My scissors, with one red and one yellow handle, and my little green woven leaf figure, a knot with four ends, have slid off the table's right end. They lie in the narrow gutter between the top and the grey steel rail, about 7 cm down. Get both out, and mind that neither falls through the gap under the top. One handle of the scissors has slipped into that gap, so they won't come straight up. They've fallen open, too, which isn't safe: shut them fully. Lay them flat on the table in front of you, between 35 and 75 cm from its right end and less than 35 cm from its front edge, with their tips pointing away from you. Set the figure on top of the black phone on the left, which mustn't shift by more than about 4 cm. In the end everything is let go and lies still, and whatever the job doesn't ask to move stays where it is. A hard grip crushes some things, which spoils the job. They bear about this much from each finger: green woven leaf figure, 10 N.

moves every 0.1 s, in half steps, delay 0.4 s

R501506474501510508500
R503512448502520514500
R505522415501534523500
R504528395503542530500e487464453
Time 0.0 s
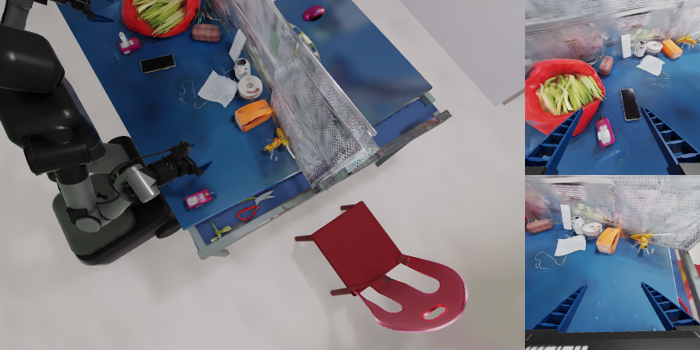C574 R435775354556558559574498432101e341762291 L336747507579560515518501402101e242738459

R506528381505546531500e492454440
R503532376501546533500
R504530377501546533500
R506526381504546532500e513454451
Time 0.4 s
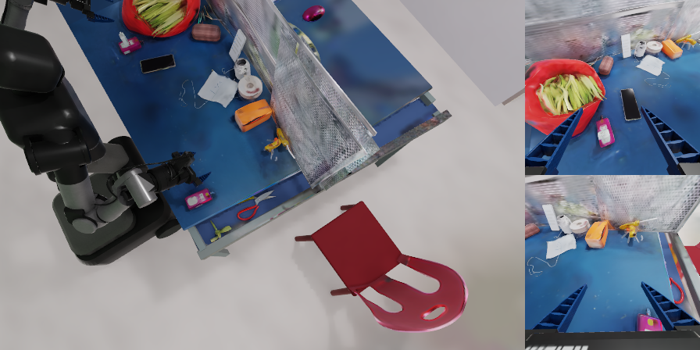C574 R435777344557563552563506423101e340762290 L336747507579560515518501402101e242738459

R508526380504546532500e518442444
R504530375501546533500
R504536382503548534500
R508540390504548535500e538452464
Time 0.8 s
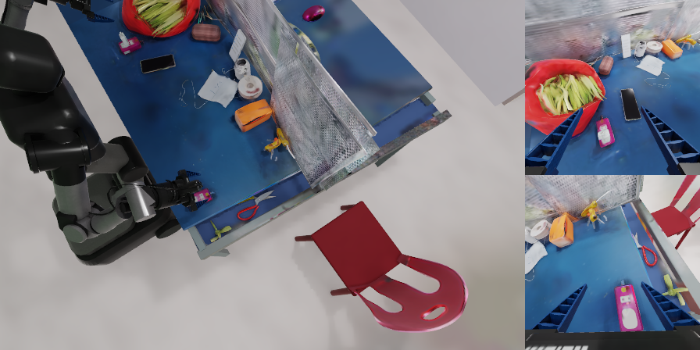C574 R436784318555576533526522406101e341754280 L336747507579560515518501402101e242738459

R511550409505544531477e545450466
R507564421502542531477
R503566445503536527464
R510556463504530522476e547476492
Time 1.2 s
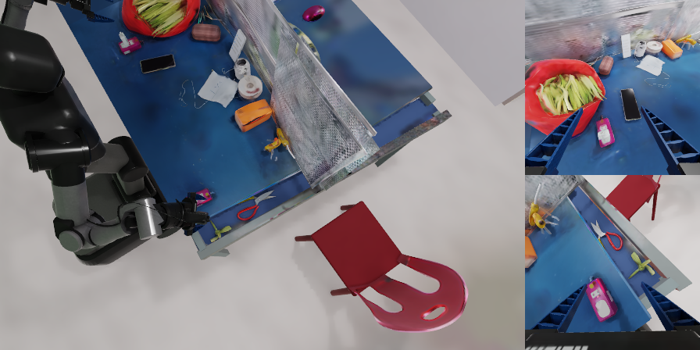C574 R437790294543588519486527405101e346745272 L336747507579560515518501402101e242738459

R508542476503522517480e538468488
R503530475499514512491
R499518487500508507495
R501506498e507490497
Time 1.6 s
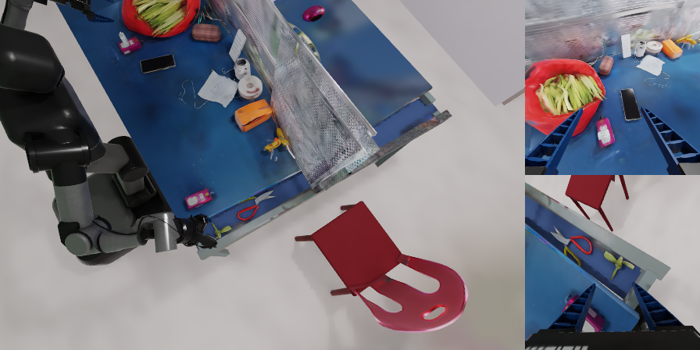C574 R439802280529595511454524414063e355739269 L336747507579560515518501402101e242738459

R502500501e502490494
hold
hold
hold
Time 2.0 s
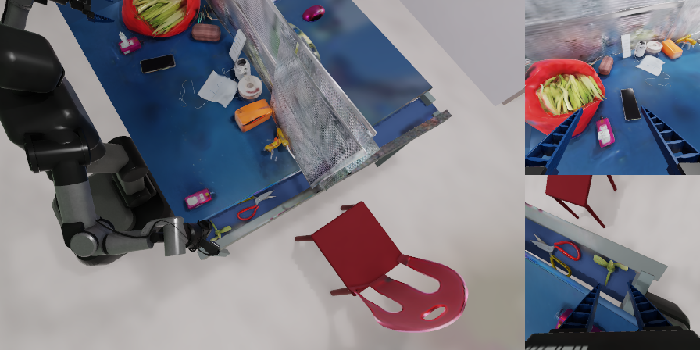C574 R440808276523597509445521419049e360736268 L336747507579560515518501402101e242738459

R504526508499496502500
R508552516496492502500
R512566521496490502490
R514572522498492503490e530514517
R511556515499496502488e525508513
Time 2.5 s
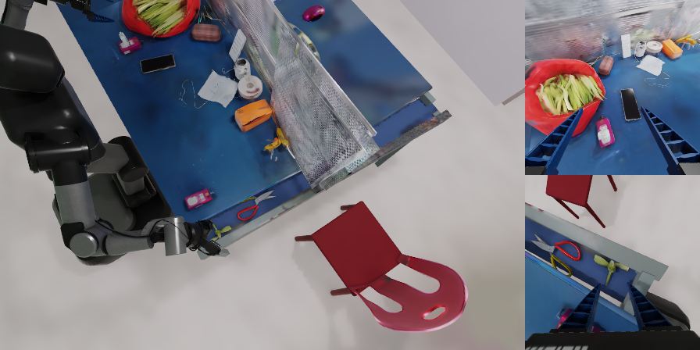C574 R440809276523597509445520419049e361735268 L336747507579560515518501402101e242738459

R510538507500498500492
R508518503
R502506504
hold
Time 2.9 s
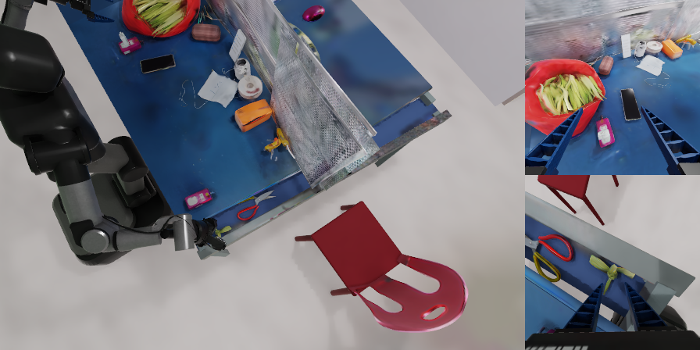C574 R442822279521598507449517416038e365738271 L336747507579560515518501402101e242738459

hold
R503504502
R505508504
R505510504
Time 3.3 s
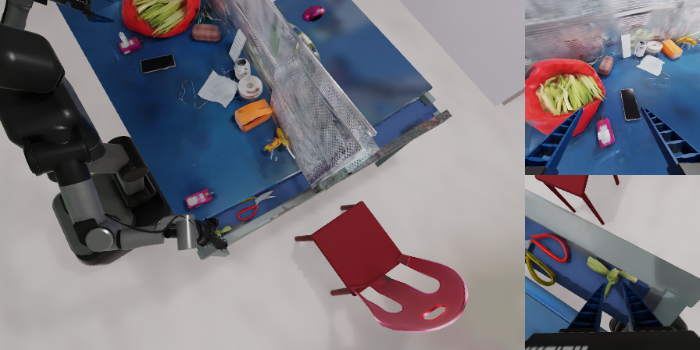C574 R443825280521598508450517415032e367740272 L336747507579560515518501402101e242738459

R505510504
R503508502
R502508501
R502508501
R503510502
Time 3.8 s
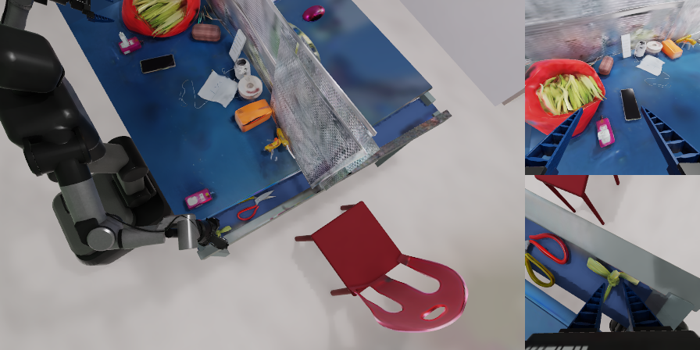C574 R443826280521598508450517415032e367740273 L336747507579560515518501402101e242738459

R503510502
R503510502
R503508502
R503508502
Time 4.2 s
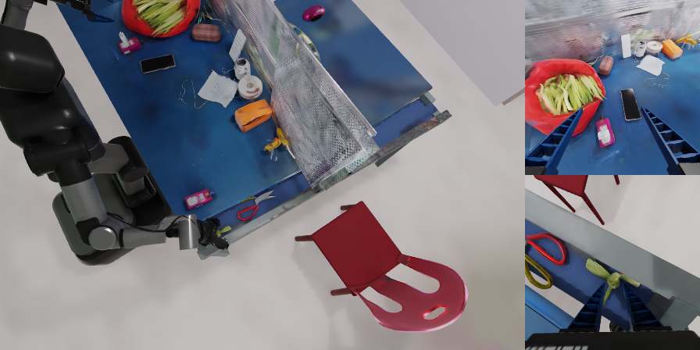C574 R444828280521598508450517415032e368741273 L336747507579560515518501402101e242738459

R502506501
R500506503
R502506501
R502508501
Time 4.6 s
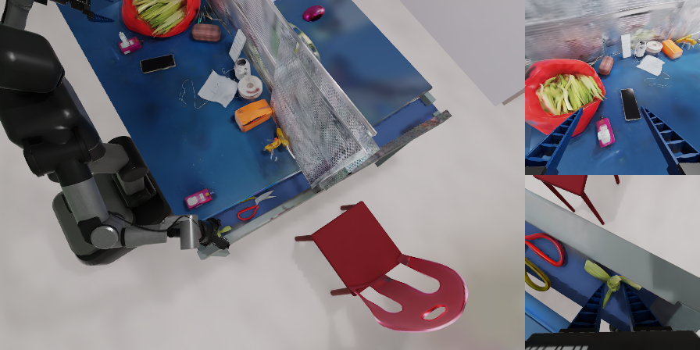C574 R444830280521598508450517415032e369742274 L336747507579560515518501402101e242738459

R500500500
R500500500
R500498500
hold
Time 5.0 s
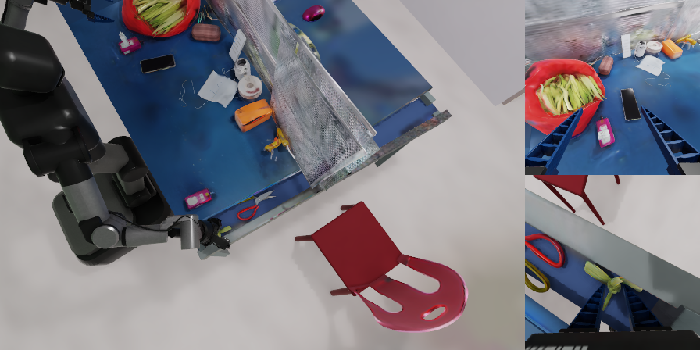C574 R445830280521597508450518415032e369742275 L336747507579560515518501402101e242738459

hold
hold
R500500500500500500493
R500502500500500500493
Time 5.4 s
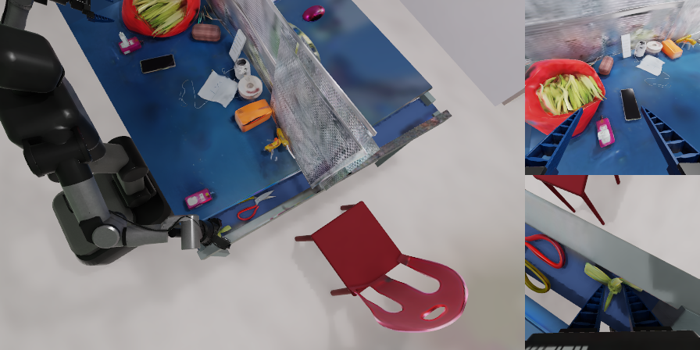C574 R445830280521597508450518415032e369742275 L336747507579560515518501402101e242738459

R500502500500500500489
R502502501500500500492
hold
hold
hold
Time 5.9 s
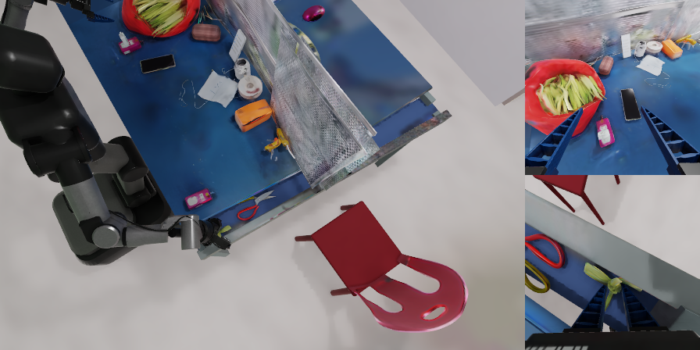C574 R445830280521598508450517415024e369742275 L336747507579560515518501402101e242738459

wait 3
R500484500497500498495
R500468500494500495495
R500456497489498495495
R499456494487500493495
R500448493491500496495
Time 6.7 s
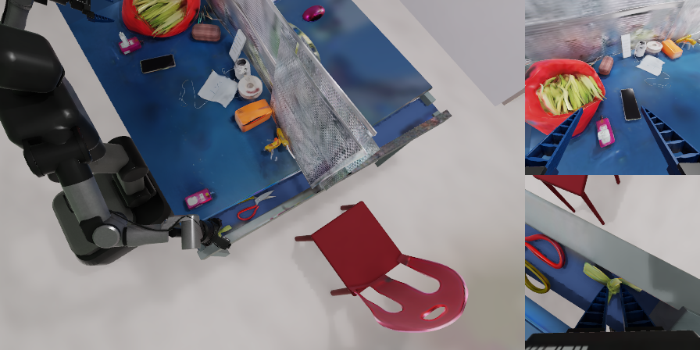C574 R445831280521598508450517415018e370742275 L336747507579560515518501402101e242738459

R501442491492498497508
R504432491498498499500
R502430494505500504500
R504444491
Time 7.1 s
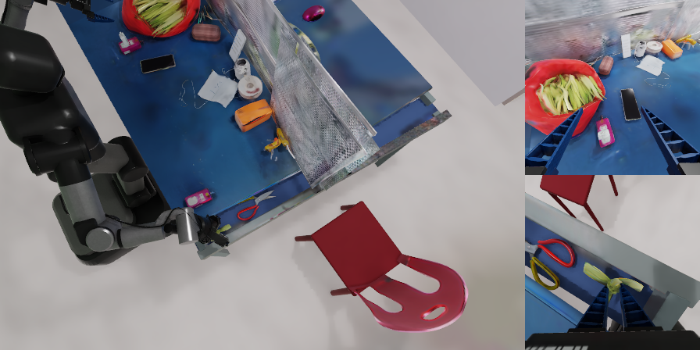C574 R445822280525597501450513414017e367739271 L336747507579560515518501402101e242738459

R505460494504500501500
R498480496
R499494494e500486493
R497500498e501488496
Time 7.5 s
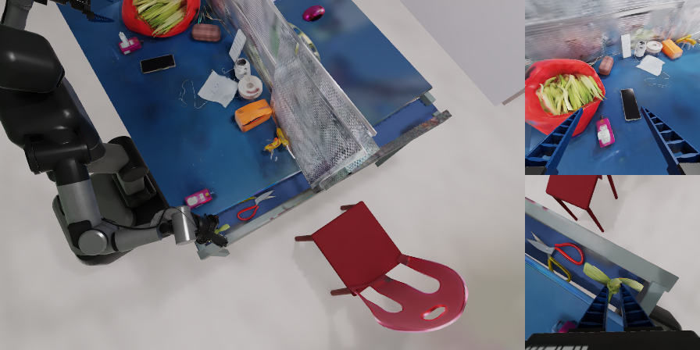C574 R446809279524597501450513414017e366733268 L336747507579560515518501402101e242738459

R497500498
hold
hold
hold
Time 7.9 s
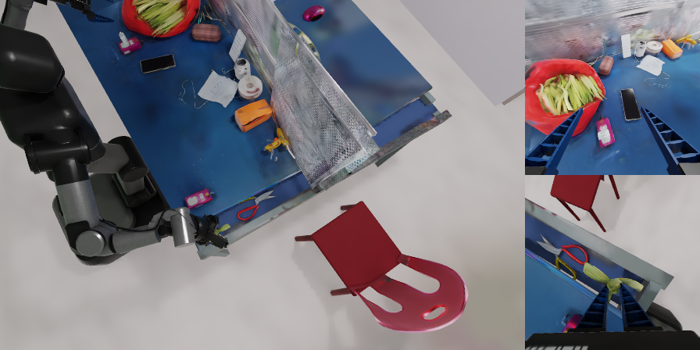C574 R447805279524597503451515414017e367730267 L336747507579560515518501402101e242738459

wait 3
R501480513502494501500
R500458527503488502500
R503438547503478502500
R499430563505470504500e524438488
R486446591504458501500e521438488
R470468604499450502500
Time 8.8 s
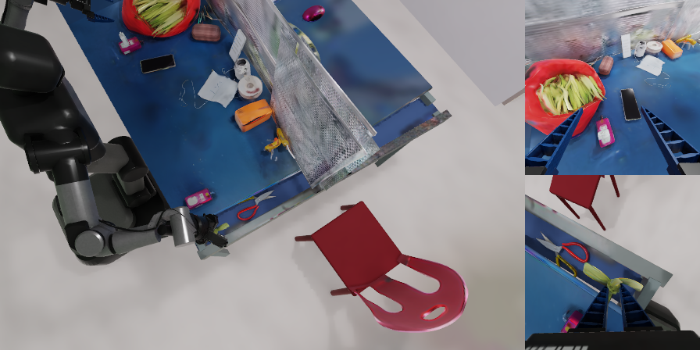C574 R446803280523597505452515413017e368728266 L336747507579560515518501402101e242738459

R458488620500446503500
R460494624500444500500
R461496627501444498500e547454514
R459494628501444498500e561442522
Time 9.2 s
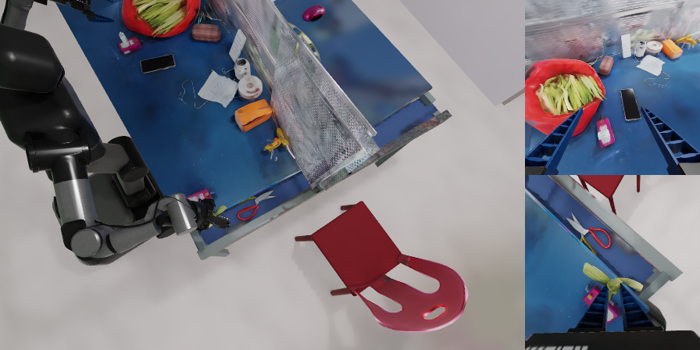C574 R444791296519597513475517405017e372719265 L336747507579560515518501402101e242738459

R455498621497444500500
R456498623500446500500
R457498624501448498500
R456498626501448498500
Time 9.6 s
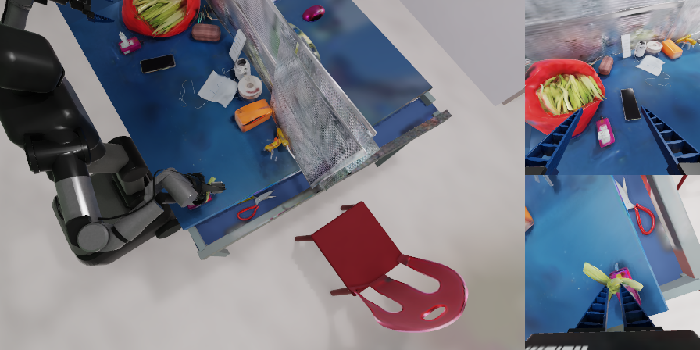C574 R435790322512597519513518402017e379714267 L336747507579560515518501402101e242738459

R451498630502450497500
R449498633504450498500e560554585
R444500630503452500500e557544595
R446502624501456498500
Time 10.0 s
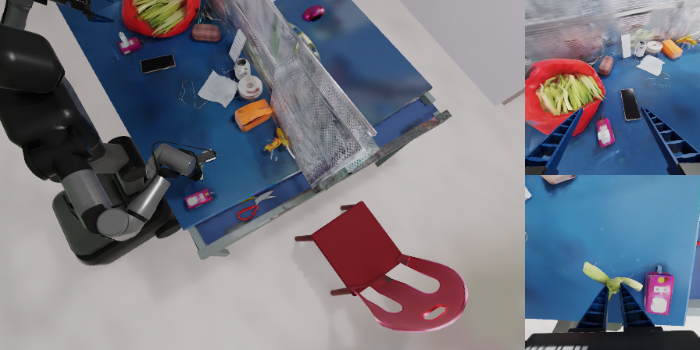C574 R425791345503598520548517414017e392712276 L336747507579560515518501402101e242738459

R438506623504458498500
R435510621503460500500
R430512617500462500500e527520620
R430512617501462498500e521506621
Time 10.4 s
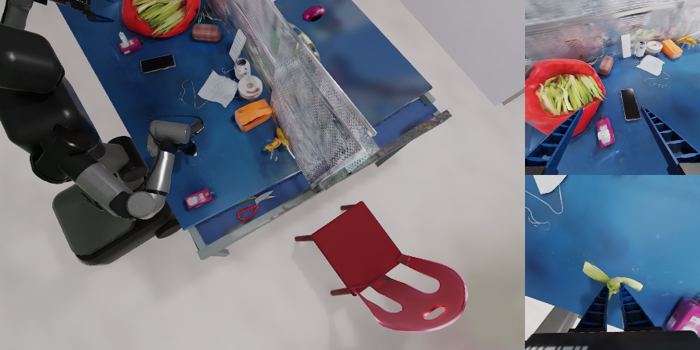C574 R415792367496598520571517432017e402722291 L336747507579560515518501402101e242738459

R433514614501462498500
R430514615503464500500
R431514610500464500500
R430514607500464500500e482486625
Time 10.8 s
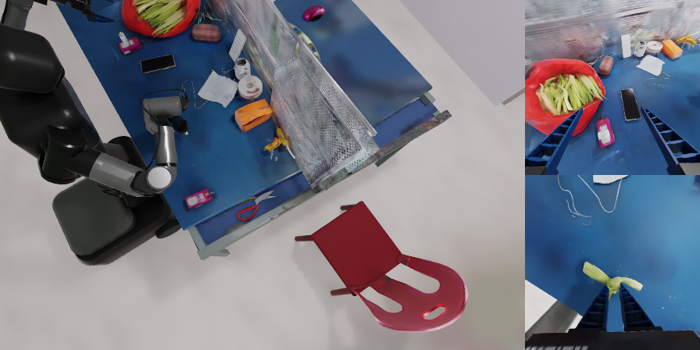C574 R399795393490598519589517458016e409732317 L336747507579560515518501402101e242738459

R439520594501472498500e479478608
R452526581500476497500
R466542554500484497500
R477552535500494500500
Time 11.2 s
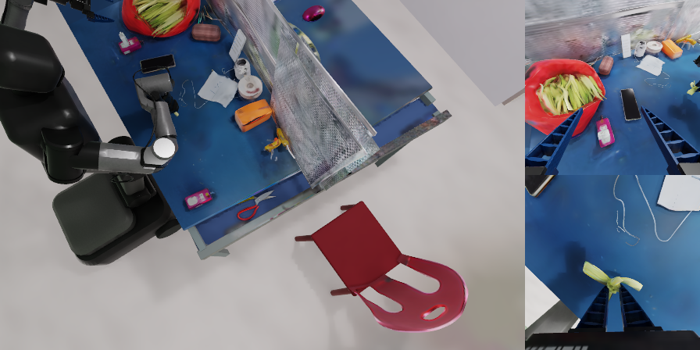C574 R385799415485598516597518483016e407734341 L336747507579560515518501402101e242738459

R489546515e493494520
R493536507e499486514
R505516504
R503504502
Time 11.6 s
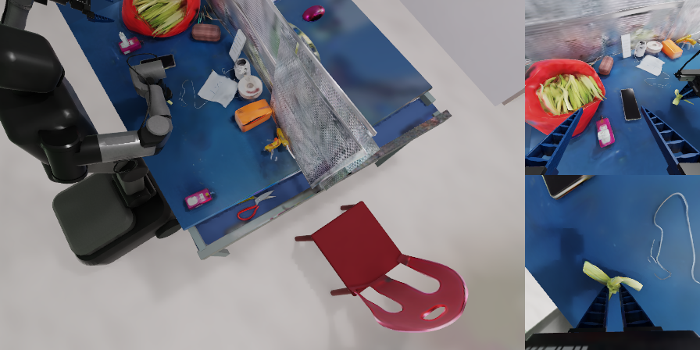C574 R376806430484598514598517497016e402733358 L336747507579560515518501402101e242738459

R499498504
hold
hold
hold
